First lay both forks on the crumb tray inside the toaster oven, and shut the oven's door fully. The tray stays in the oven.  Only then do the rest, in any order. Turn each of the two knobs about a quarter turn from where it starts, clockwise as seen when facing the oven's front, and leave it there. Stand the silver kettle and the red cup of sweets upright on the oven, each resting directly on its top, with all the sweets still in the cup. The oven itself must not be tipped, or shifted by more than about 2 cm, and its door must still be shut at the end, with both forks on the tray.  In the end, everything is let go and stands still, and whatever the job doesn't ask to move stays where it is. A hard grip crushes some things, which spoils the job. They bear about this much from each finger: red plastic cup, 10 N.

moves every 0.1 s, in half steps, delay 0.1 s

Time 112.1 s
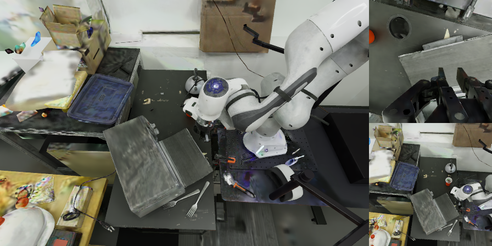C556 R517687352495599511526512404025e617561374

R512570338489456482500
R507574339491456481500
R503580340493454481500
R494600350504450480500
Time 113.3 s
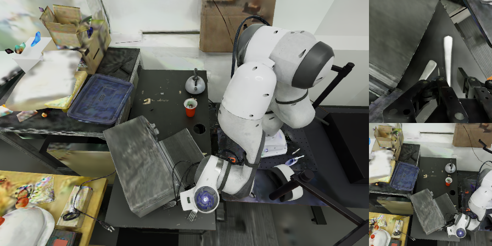C556 R519729304508596528584509446025e554572348

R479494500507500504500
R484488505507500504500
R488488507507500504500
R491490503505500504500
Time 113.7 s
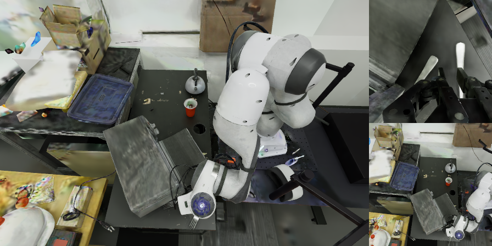C556 R517729303507595530584510447025e552574346

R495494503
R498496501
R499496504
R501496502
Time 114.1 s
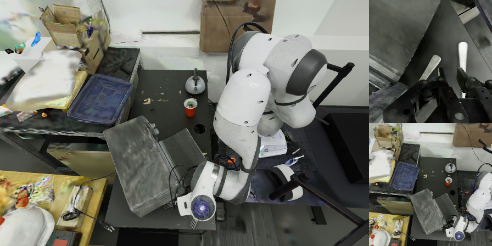C556 R516728303506595531584512447025e552574345

R501498502
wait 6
R505500476499500491509
R509500449500500481509
R511502430499498475507
R511508417497496470500
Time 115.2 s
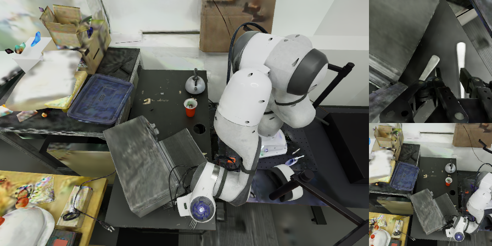C556 R517726301509594532584510447034e552574345

R505516435495498475500
R503522455495498482500
R502522473496500486500
R501518482495500488500
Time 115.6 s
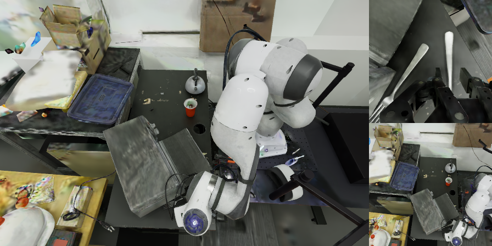C556 R518727295514594532585505448034e550577343

R503514482497500489500
R501512484497498489500
R500510485497498491500
R499508489497500495500
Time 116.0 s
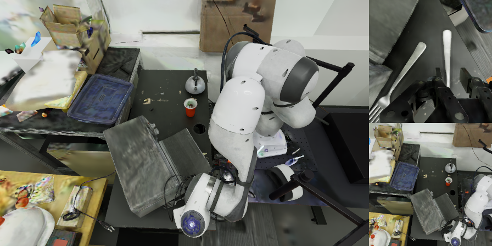C556 R518728293517593532585502448034e548578342

R500506494
hold
hold
R502496501
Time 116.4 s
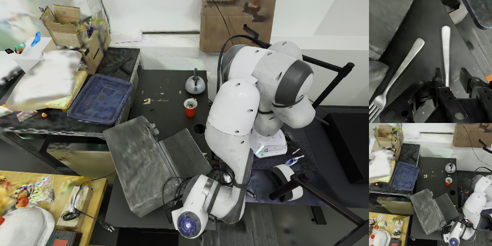C556 R518729292519593531585500448034e546580342

R501496502
R501496504
R501496504
R501496504
R501496504
R501496504
R501496504
R502512507
R503528509500498500500
R503536509
R502544507
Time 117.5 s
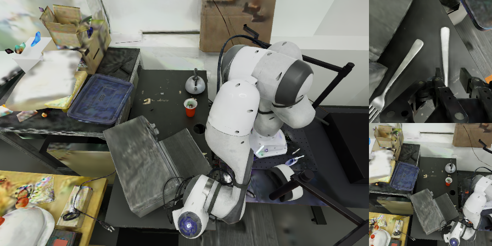C556 R519729293520593531585500448034e546580342

R498548501
R494552498
R492544493
R490536491496498505500
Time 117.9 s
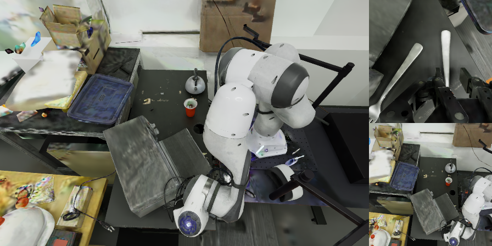C556 R520733295521592532585499448034e545581341

R489526488496498505500
R487522488496500505500
R487520488496500505466
R487520488496500505466
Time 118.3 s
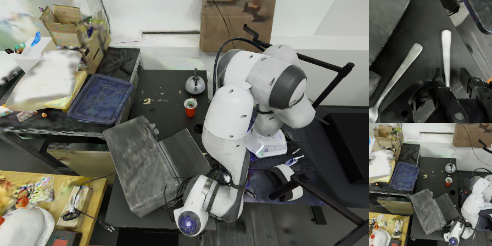C556 R520734295521593532585499448031e544582341

R490520491498500506469
R494516492499500504478
R497510495499500502487
R499506496500500500492
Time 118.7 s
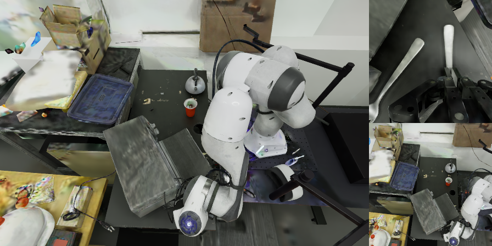C556 R519736294519593531586500449008e543583340

R505476497500500500493
R511444499500500500493
R512418510501484502493
R512394522503468503493
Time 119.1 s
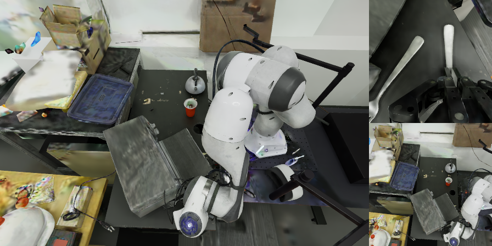C556 R518734292517594530586500450008e545581341

R509396545505444504493
R505408564509428505493
R504426576509420505493
R503438580511416505493
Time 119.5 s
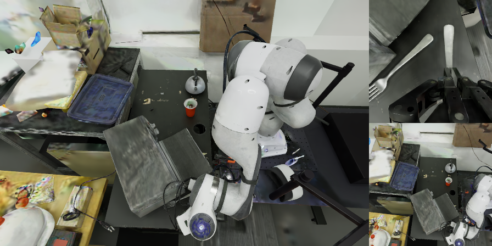C556 R517725295504594534597504477008e552575343

R498444581510414507493
R494446580507414511493
R486446588506420514493
R478446598504428520493
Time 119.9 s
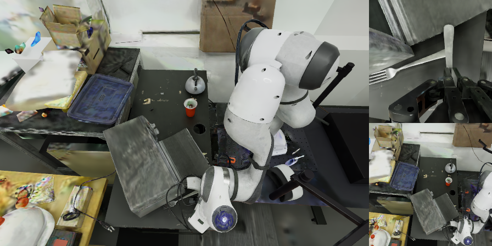C556 R515721302484592536598510519008e559570348

R465448615502444528493
R455450626498456533493
R448454635492476541493
R446460636488490545493
